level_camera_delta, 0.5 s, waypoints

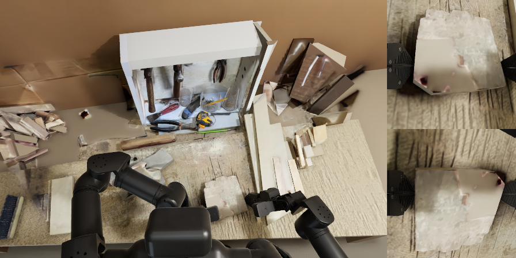R 244 1205 313, -44 87 21, -24 -34 91, 0. L 48 1205 264, 28 87 40, 24 34 -91, 0. Camera 1223, 0 88 48, 100 -1 0

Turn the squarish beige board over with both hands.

R494499499500500500500 L506501500499500500500
